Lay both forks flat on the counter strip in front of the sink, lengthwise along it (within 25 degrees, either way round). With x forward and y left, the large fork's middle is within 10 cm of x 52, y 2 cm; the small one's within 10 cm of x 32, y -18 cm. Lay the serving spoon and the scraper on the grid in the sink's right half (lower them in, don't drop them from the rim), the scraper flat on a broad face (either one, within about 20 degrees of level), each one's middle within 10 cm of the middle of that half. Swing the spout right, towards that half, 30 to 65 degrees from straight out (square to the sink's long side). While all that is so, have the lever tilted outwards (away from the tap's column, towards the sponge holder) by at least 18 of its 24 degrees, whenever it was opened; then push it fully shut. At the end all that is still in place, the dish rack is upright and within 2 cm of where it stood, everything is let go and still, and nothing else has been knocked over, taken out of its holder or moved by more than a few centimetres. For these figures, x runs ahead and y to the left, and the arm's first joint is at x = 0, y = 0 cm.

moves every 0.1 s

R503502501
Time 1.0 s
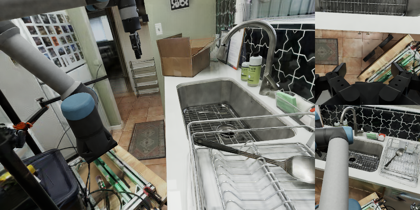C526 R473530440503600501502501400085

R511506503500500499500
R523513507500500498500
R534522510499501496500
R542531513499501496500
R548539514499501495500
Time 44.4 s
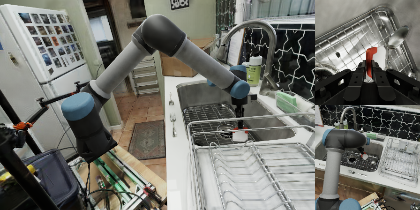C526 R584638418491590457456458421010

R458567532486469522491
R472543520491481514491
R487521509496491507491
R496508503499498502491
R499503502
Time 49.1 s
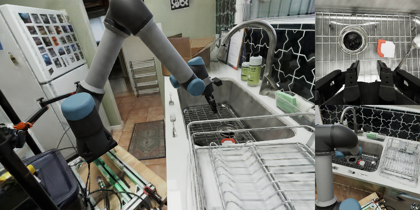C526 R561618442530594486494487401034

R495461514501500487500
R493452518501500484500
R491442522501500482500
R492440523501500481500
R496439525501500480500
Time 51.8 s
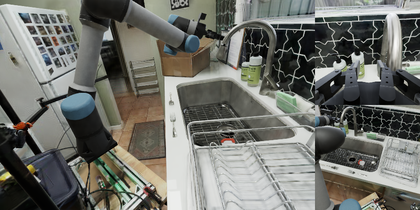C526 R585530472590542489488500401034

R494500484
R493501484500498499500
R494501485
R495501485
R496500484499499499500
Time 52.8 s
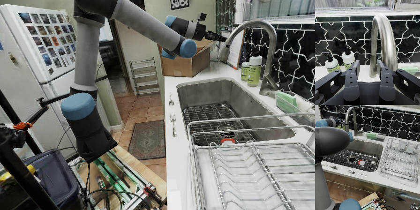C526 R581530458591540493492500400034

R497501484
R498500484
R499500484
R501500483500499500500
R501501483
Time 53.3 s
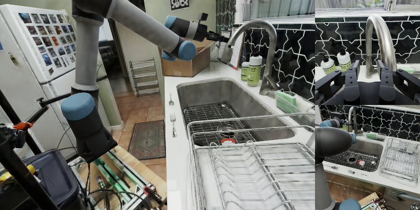C526 R581530451592539494494500400034

R501501483500498499500
R500501483
R500501482
R500501484
R501501485500499500500
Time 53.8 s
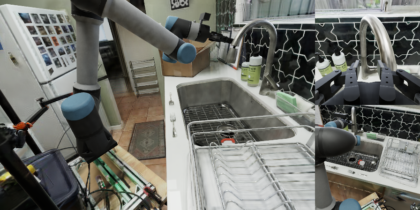C526 R582530444592538496495500400034

R503501485
R504500483500498499500
R504501483
R503501483
R504501484500499500500
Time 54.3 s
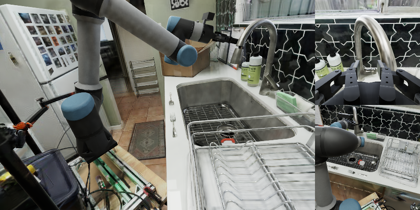C526 R583530436593537498497500400034

R504501484
R504501485500499499500
R504501486
R506501486500499499500
R507502485
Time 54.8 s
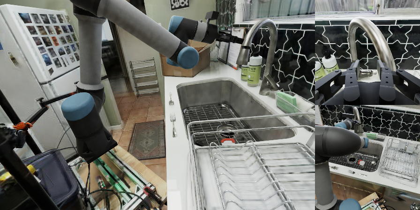C526 R586529430593536499499500400034

R508503485500498500500
R508503485
R508503485
R508504485500499500500
R508504487
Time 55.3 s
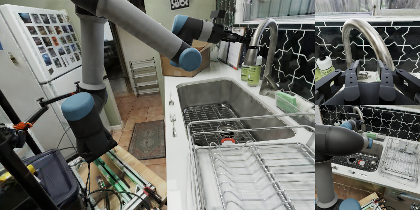C526 R589529423593536501501500400034

R510504488
R511504488500499500500
R512504487
R512504487500498499500
R512504487
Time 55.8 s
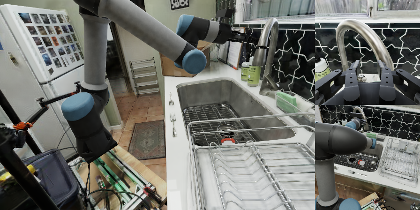C526 R593529418594534503503500400034

R512504487
R512504488500499500500
R511504489
R500487508
R489470527
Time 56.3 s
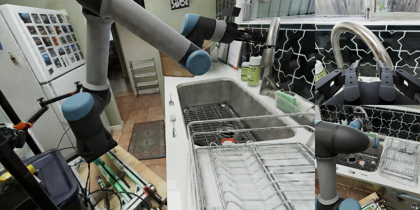C526 R596527416594534504504500400034

R488473526
R495488512
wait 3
R503504501
R511512501499502498500
R521524502498504495500
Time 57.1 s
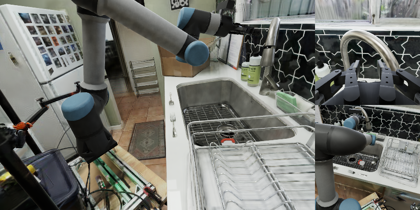C526 R596524421595532502503499400034

R529538503498506492500
R531550504498507491500
R529560506499508490500
R523567507499509489500
R515572507500509489500
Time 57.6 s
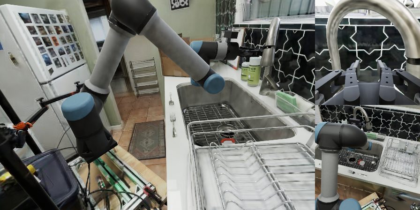C526 R607544422598519492492497400034

R505570506500509489500
R498565506501507491500
R494553505501506493500
R495535503501503496500
R497517502
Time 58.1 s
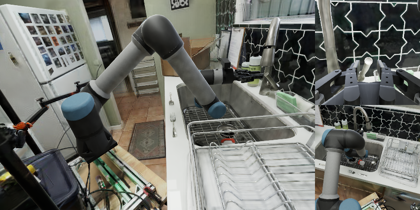C526 R608570424598505481481500402034

R499506501
R500503501
R500503501
R500503501
hold
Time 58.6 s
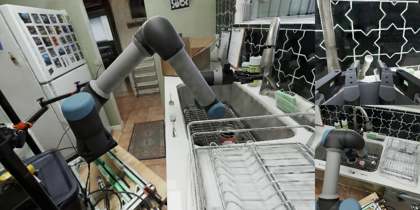C526 R607571425598505481481500402034

hold
hold
hold
R506500498
R511500497
R516501496
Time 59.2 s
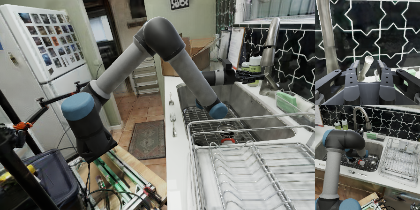C526 R610571424598505481481500402034

R516501496
R517501495
R516501495499501501500
R511502496
R507502493
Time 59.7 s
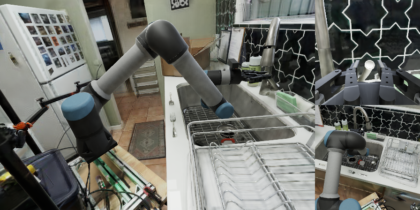C526 R616571423598505480480500402034

R505502491
R506502489
R506503490
R505503490
R505503491
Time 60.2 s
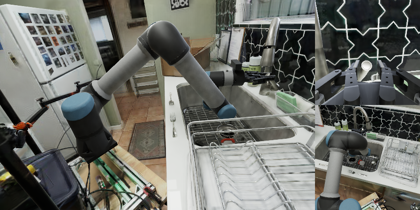C526 R618572419598505480480500402034

R504502492
R504502493
R504502493
R504502493
R503502493
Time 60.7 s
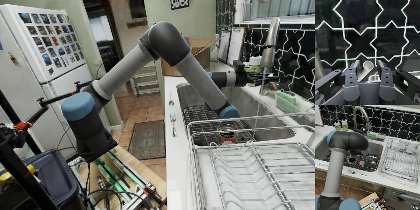C526 R620572417598505480480500402034

R503502494
R503502495
R503501495
R502501495
R502501495
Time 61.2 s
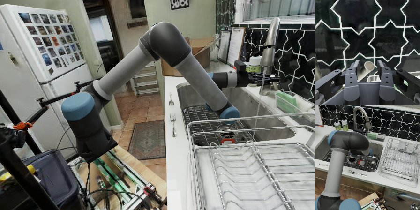C526 R620572416598506480480500402034

R502501496
R502501495
R502501495
R502501495
R502502496
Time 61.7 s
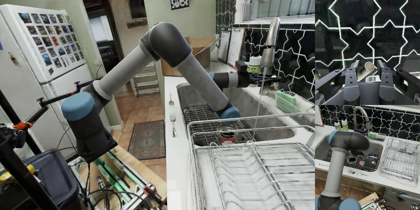C526 R621573415598505480480500402034

R502502496
R502502495
R502501495
R502501496
R502501497
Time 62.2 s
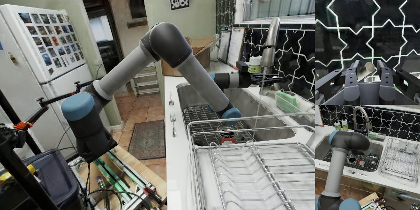C526 R622573414598505480480500402034

R501501498
R501501498
R501501498
R501501498
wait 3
R498500504
R497499508
R496499512
R497498511
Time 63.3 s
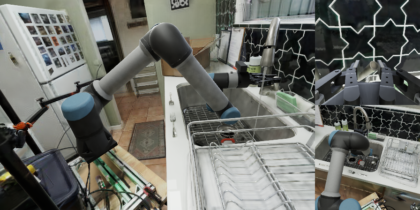C526 R621573415598506480480499402034

R497497511
R497497511
R497497512
R497498513
R497498513
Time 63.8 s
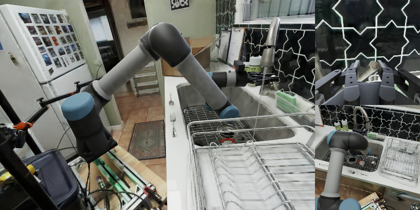C526 R620573418598505479479499402034

R498499513
R498498511
R498498509501499499500
R498498508
R498498507
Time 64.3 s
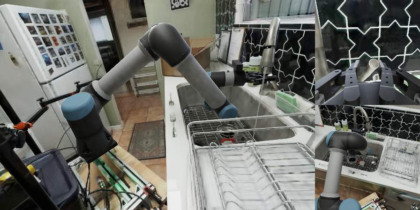C526 R619573421598505480480500402034

R498498507
R498498507
R498498506
R498498506
R499497505
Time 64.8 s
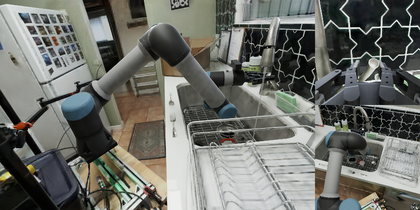C526 R619573422598505480480500402034

R499497506
R499497506
R498497506
R498497505
R498497505
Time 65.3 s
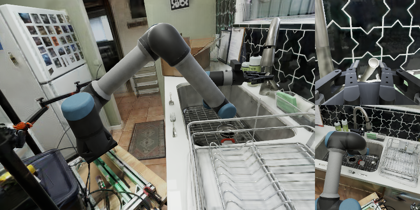C526 R619573424598505480480500402034

R499497505
R499497505
R499497504
R499497503
R499497503
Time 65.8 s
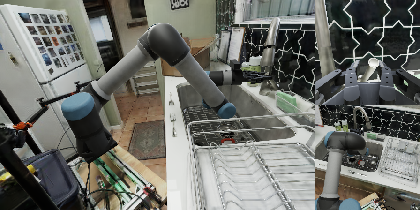C526 R618572425598505480480500402034

R499497502
R499498501
R500498501
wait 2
R489498500
R465496498
R442494495
R445493495
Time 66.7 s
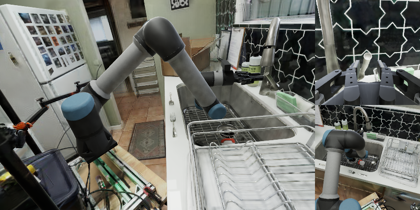C526 R605571424598505481481500402034

R470495496
R492498499
hold
hold
hold
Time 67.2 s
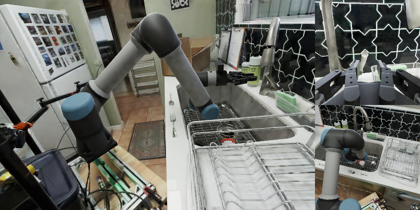C526 R600570424598505481481500402034

hold
hold
hold
hold
hold
